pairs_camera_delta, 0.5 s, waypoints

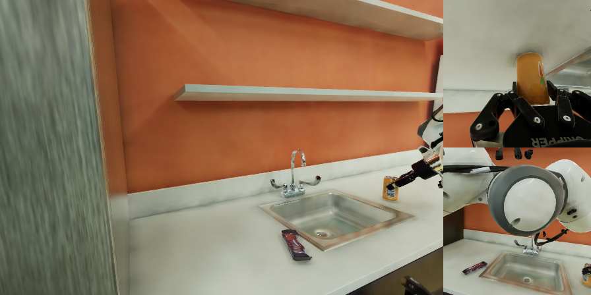R 767 176 979, -49 61 63, -73 11 -67, 57. Camera 398, -3 -99 -14

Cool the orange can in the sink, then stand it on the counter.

position x=+0 y=+1 z=+1 rotation rx=-0.1 ry=+0.2 rz=-0.5 grip=+27
